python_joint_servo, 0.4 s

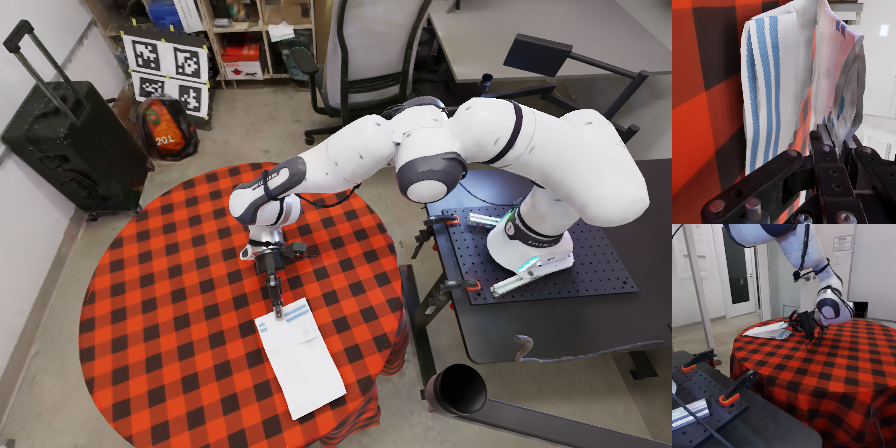R joints -8 72 -4 -67 68 90 -55, 651 132 66, -14 95 -29, -8 28 96, 8. Camera 528 390 896, -4 -53 -84, -100 8 0
arm.servo_j([-0.140, 1.254, -0.062, -1.174, 1.182, 1.567, -0.952])
arm.gripper.move(0.008)

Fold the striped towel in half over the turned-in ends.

arm.servo_j([-0.143, 1.251, -0.061, -1.171, 1.182, 1.555, -0.950])
arm.gripper.move(0.000)
